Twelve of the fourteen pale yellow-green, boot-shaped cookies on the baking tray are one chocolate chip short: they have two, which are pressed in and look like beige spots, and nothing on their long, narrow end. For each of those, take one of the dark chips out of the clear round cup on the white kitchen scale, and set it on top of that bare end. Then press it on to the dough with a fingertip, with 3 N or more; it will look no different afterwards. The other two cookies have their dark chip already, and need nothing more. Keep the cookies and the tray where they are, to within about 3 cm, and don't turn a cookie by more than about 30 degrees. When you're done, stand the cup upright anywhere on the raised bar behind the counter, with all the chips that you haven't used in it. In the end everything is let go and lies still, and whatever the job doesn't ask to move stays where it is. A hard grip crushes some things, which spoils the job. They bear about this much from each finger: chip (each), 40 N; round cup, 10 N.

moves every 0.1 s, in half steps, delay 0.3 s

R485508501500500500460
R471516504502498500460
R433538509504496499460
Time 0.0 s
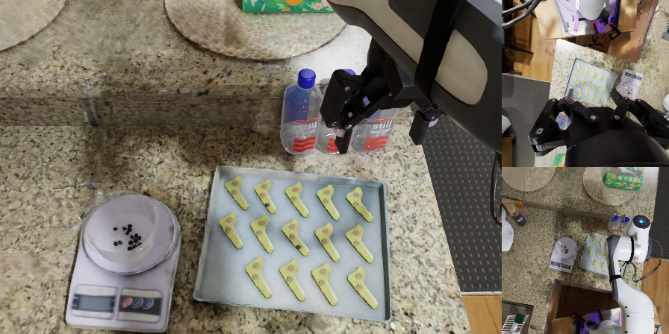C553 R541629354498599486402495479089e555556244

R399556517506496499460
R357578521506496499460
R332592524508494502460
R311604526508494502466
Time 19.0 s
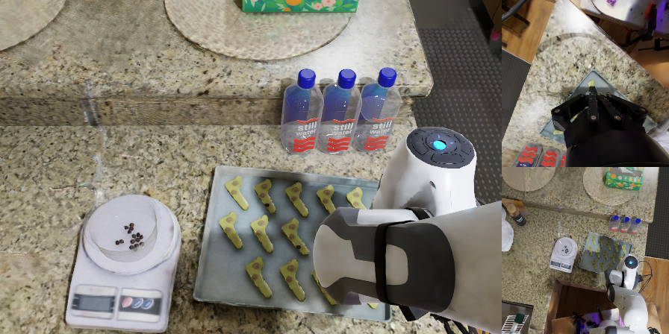C553 R551699339500600499415499447000e553556253

R505512507
R505516507
R503518505
R504522503
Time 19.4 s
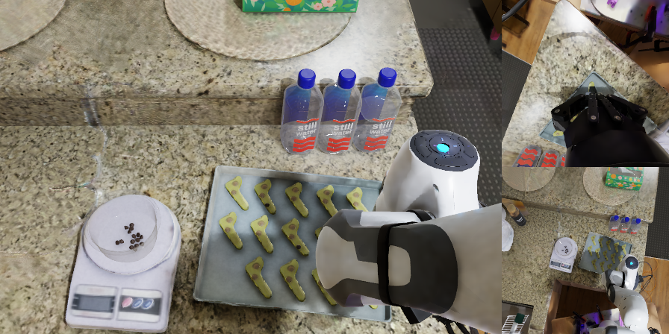C553 R551700339499600499415499447000e554556253

R502524500
R502524500
R502524500
R502524500
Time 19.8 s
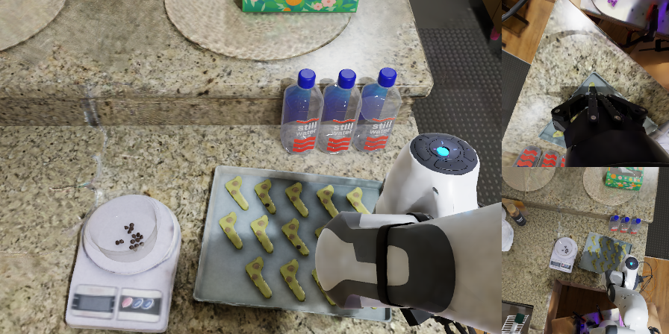C553 R551701339499600499415499447000e553556254

R502522500
R502522500
R502522500
R502522500
R502522500
R502522500
R502522500
R502522500
R502522500
R502522498
R502504498
R502486498
R502450498
R502412498
R493382505502504498500
R485364511505506497500
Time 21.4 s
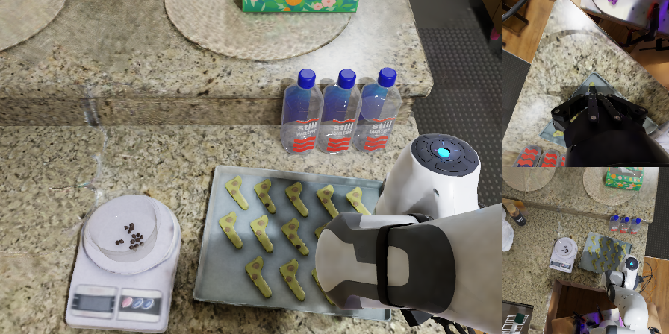C553 R551700339499600499415499447000e554556251

R458386518505516495500
R432416523505524495500
R394452532505534495500
R364478540505542497500
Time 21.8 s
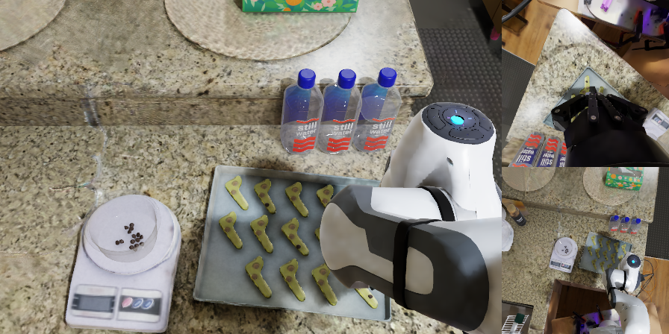C553 R548684340497600500414497448000e555556241

R335492549506548499500
R318500562506552499500
R304504571508556500500
R297508578508560500500
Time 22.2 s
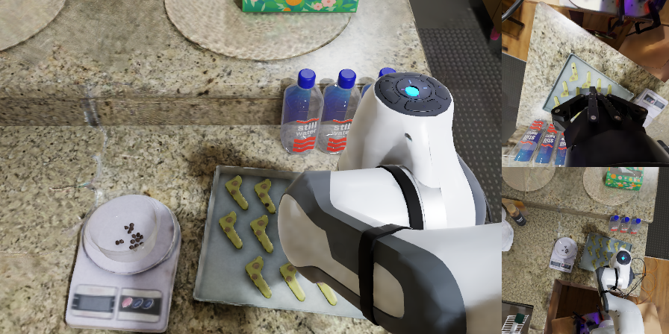C553 R529677343498600504407499463000e553556239

R293510579508560502500
R292512581508560500500
R304512581509556498500
R313512581509554498500
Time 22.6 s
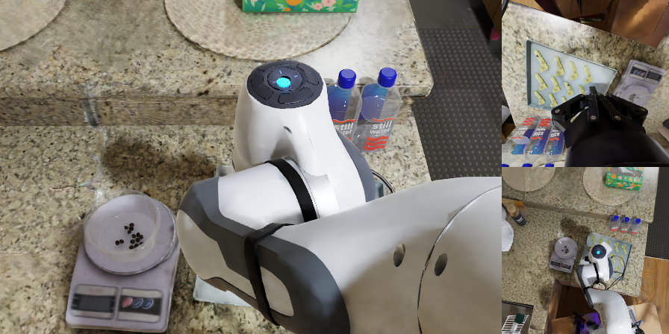C553 R499676350499600509401500489000e546556249

R337514574509548498500
R358512568507544497500
R393510556505536497500
R421508548503528496500
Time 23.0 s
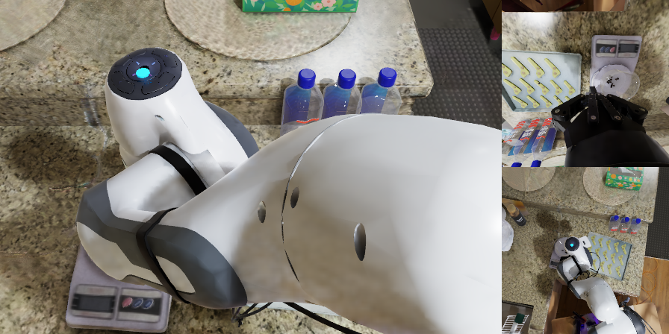C553 R471677358501599514401499514000e537558264

R454504536503518496500
R478502528503512495500
R492500521503508495500
R497500516503508495500
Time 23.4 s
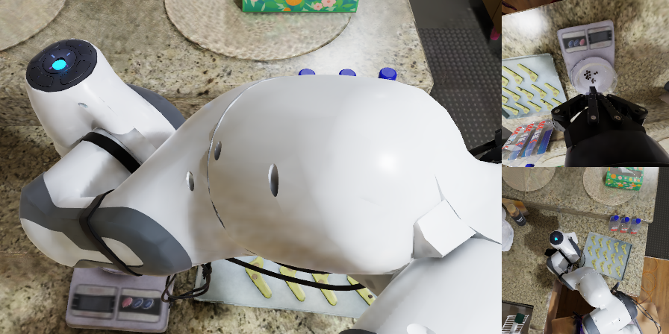C553 R458678362503599515404498527000e532562273

R497500514503506496500
R498500512503506496500
R496500509
R495502507
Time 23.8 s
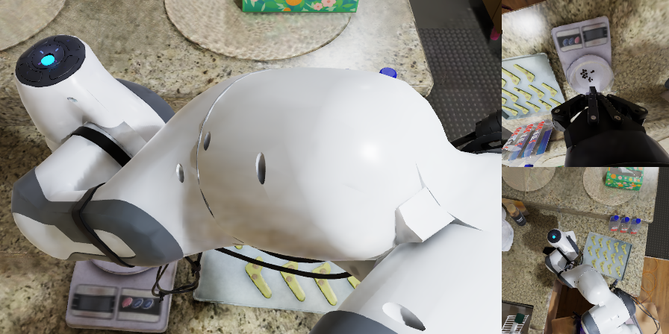C553 R457678364504599516404499529000e530563275

R497502504
hold
hold
hold
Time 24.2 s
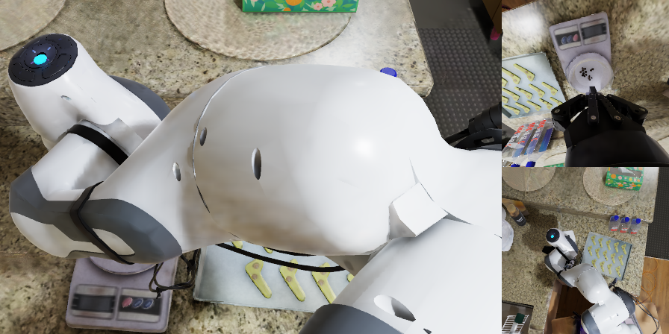C553 R456678365505599516405500530000e530564276

hold
hold
R502498500504488499514
R500500502511476496512
R501512506521458498510
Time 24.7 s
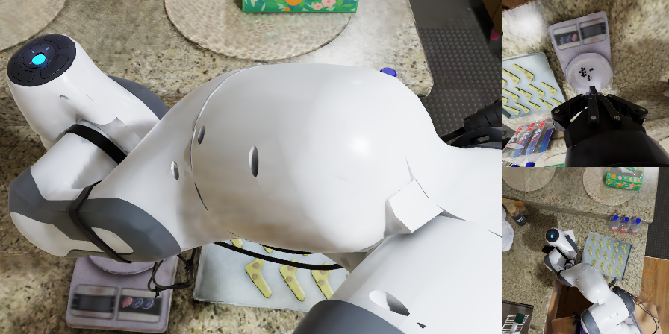C553 R456678365505599516405500531000e530564277

R500526510527442499500
R507548507524446501500
R513560507520454500500
R515564505512468500500
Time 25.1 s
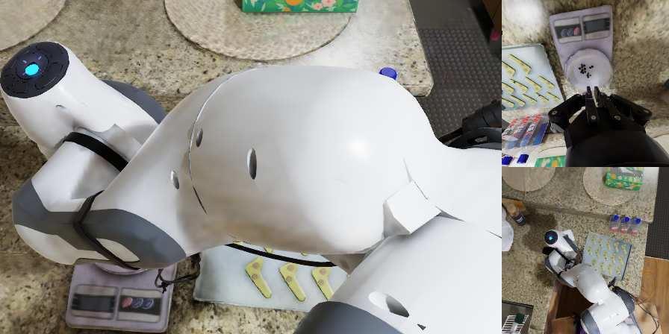C553 R455679368504597525401500516013e530564277

R510564502506480501500
R504550499502488502500
R500536498501492504500
R497520495501494504500
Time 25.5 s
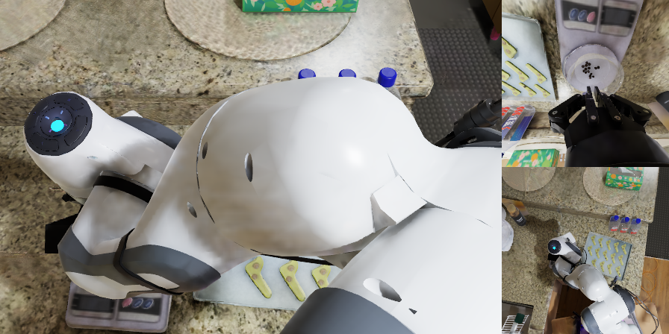C553 R457689369501594533400501499013e529565279

R497510495
R497504493
R497502493
R499502496
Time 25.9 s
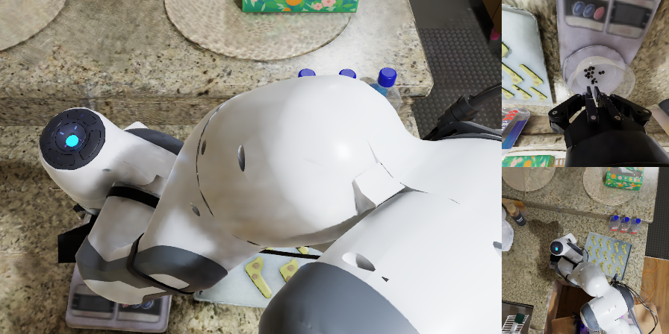C553 R457692369500594533400501497013e528566282

R499502496
R501502494
R504502493
R503500495
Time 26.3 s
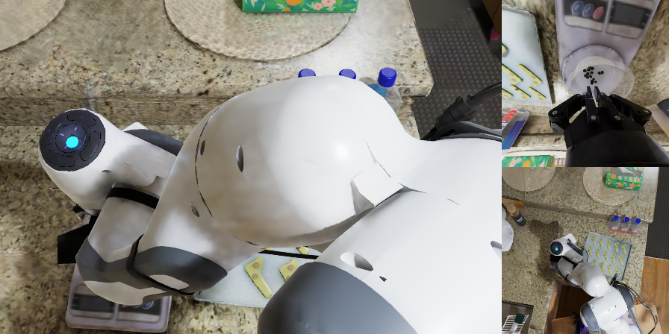C553 R456692370499594534400500496013e528567282

R503498496
R502494498
R502494498
R502494498
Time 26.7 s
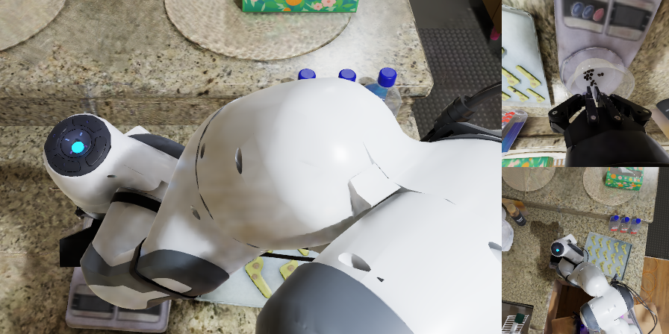C553 R456693369498594534400499496013e528566281

R502496498
R502504498
R503512496
R502512498
R500510500
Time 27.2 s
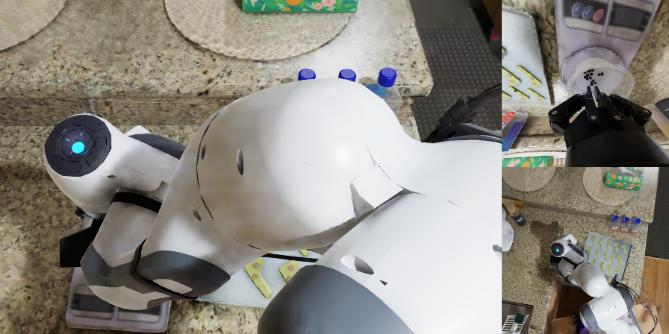C553 R456692369498594534400499496013e528566281

R498508502
R496506501
R496506501
R496506501
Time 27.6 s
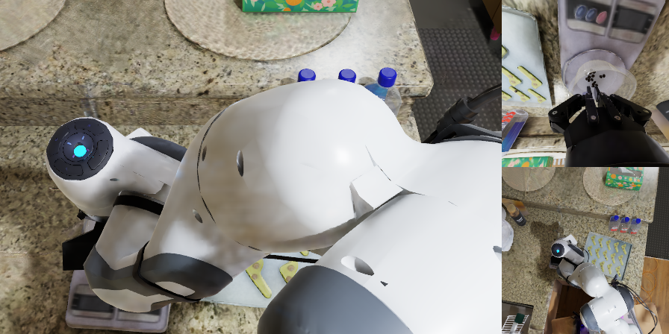C553 R457693368498594534400500495013e528566281

R498506502
R498506502
R498504502
R498504502
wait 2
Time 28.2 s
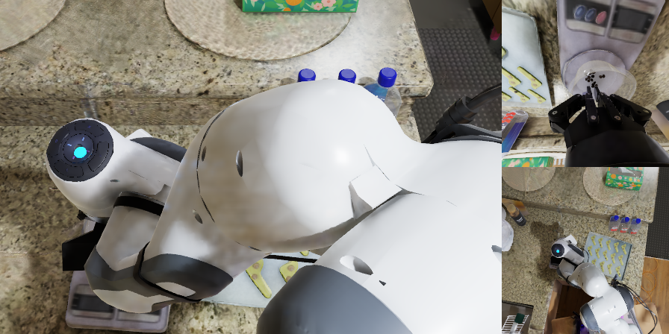C553 R457694368498594534400500495013e528566281

R497498504
R497498504
R497498504
R497498504
R497500504
R495504503
R496504501
R498506502
R498504502
hold
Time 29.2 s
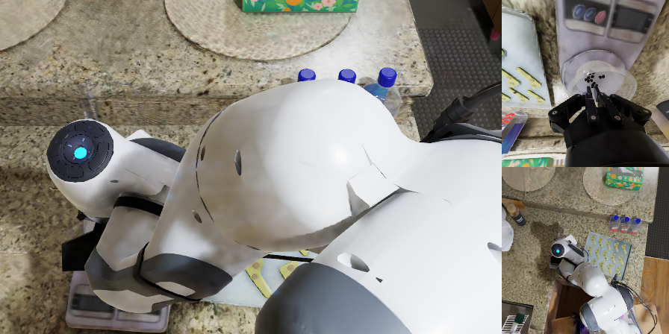C553 R457694368498594534400500495013e528567282

hold
R500496500
R500492500
R500492498
R501496494
R502496492
R502496492
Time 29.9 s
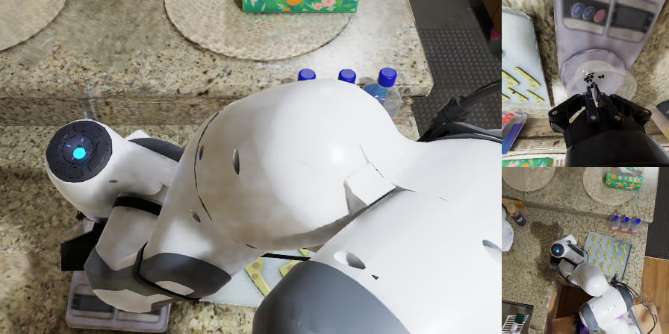C553 R456694369498594534400499495013e528567282

R504496493
R503496495
R505496495
R505496495
R505496495
R505496495
R505496495
R505498495
R505498495
R505500493
R505500495
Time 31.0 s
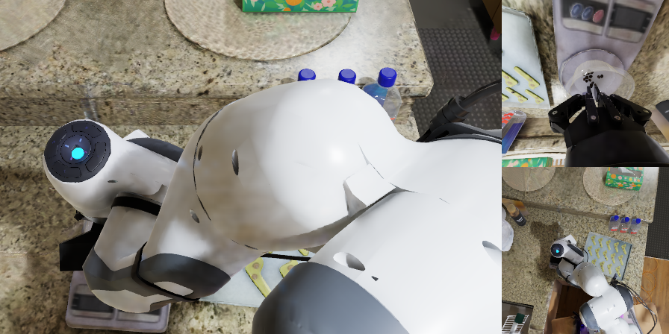C553 R456694368498594534400499495013e528567282

R503500496
hold
hold
R500504500
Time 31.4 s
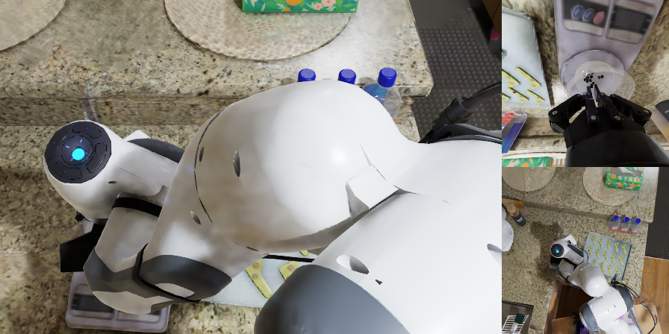C553 R456694368498594534400500495013e528566281

R498508500
R498508500
R498506500
R498506502
R498504502
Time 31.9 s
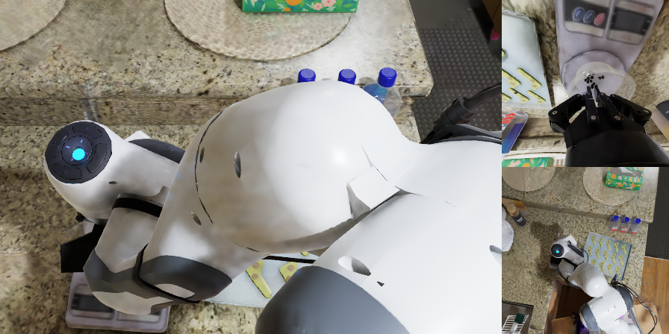C553 R457694368498594534400500496013e528566281

R495504503
R495504503
R495504503
R495504503
R497504504
R497504504
R497504504
R497504504
R497502504
R497502505
R497502505502500500488
R497502505502500500488
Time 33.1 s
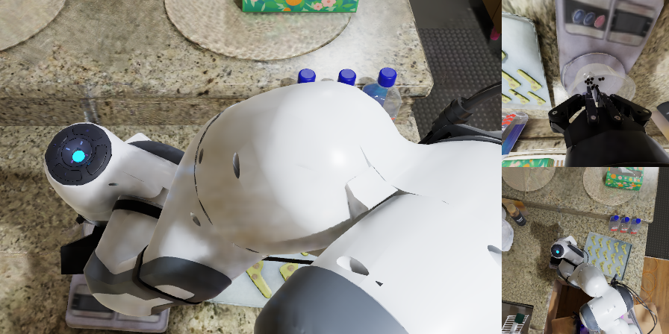C553 R457695367499594534400500496013e528566281

R497502504500500500490
R497502504500500500495
R497502504500500500494
R498502502500500500494
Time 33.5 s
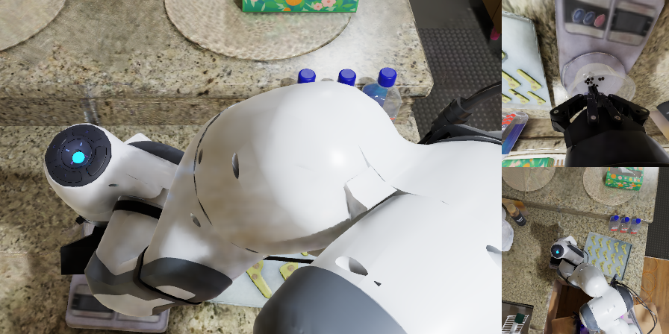C553 R457695367499594534400500496006e528566281

hold
hold
R501482496
R500464492
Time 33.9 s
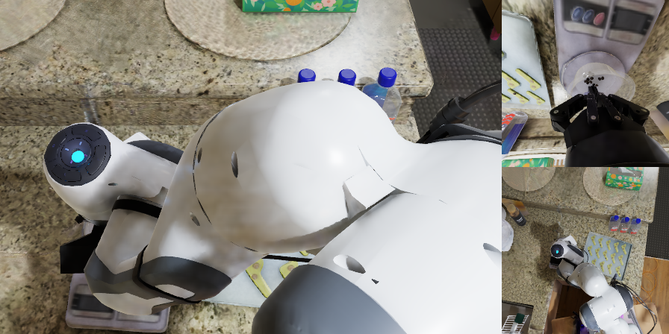C553 R456695368498594534400500496006e528567281

R499428485
R500394478
R518386471498498498494
R535392466496494497495
R582426457491488496494
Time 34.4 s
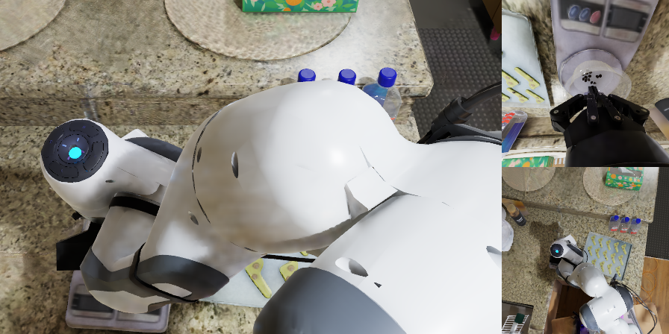C553 R455690368497594534400498497006e529565279

R623460447485484495494
R673482432479478494494
R705488423477474493494
R729486413475470493494
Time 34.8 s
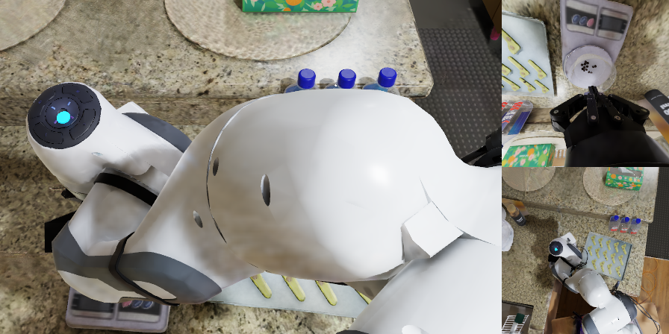C553 R459678366496595532400498494006e534561270

R741484405475468493494
R738488399475466493494
R729496397475466495494
R703520402476468497494
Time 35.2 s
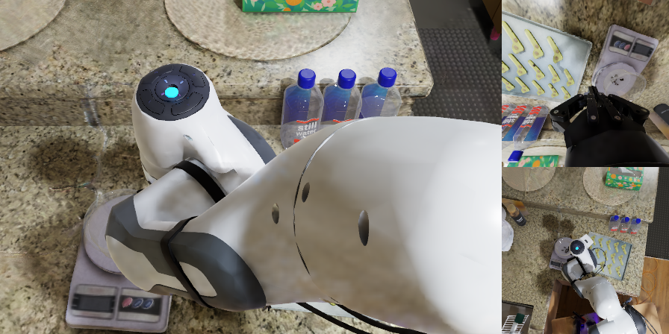C553 R489679359497598518402501482006e542557259

R677544409478470498494
R632568422484476501494
R598582438486480499494
R555578458494486501494
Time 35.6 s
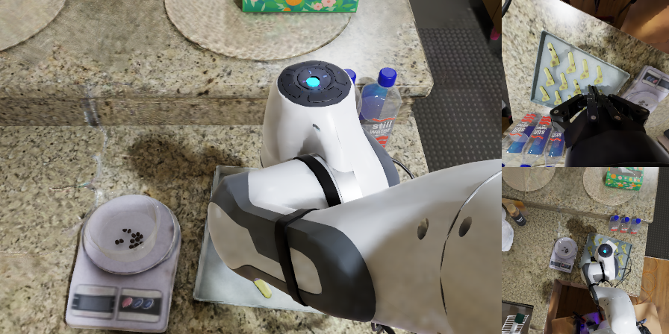C553 R523682349500600506405502468006e551555249

R527572475498488500494
R511552486500492500494
R506534491500494500494
R505520493502494502494
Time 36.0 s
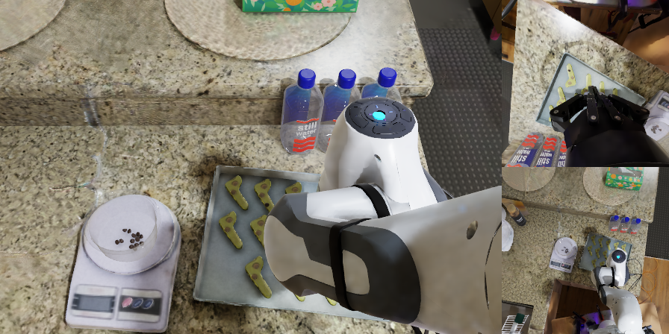C553 R534693342500600500407500463006e552555250

R504514493502494502494
R504510493502494502494
R504510491
R502506490
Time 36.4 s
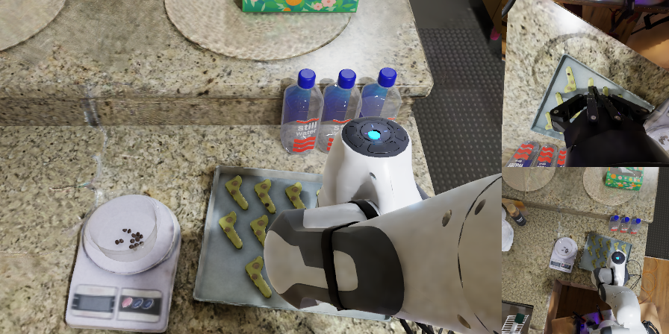C553 R535698342501600499408501462006e551556255

R502504490
R502500490
R502498490
R502498490
